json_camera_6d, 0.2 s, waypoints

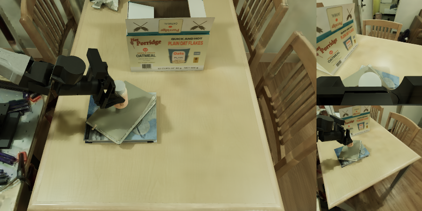R -126 -36 861, 83 -5 55, 37 78 -50, 48. Camera 825, 0 -57 -82
{"arm": {"position": [-0.126, -0.036, 0.861], "rotation": [0.404, -0.626, -0.667, 0.375, 0.778, -0.504], "gripper": 0.048}}

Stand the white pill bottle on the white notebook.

{"arm": {"position": [-0.125, -0.018, 0.877], "rotation": [0.370, -0.646, -0.668, 0.393, 0.760, -0.517], "gripper": 0.003}}
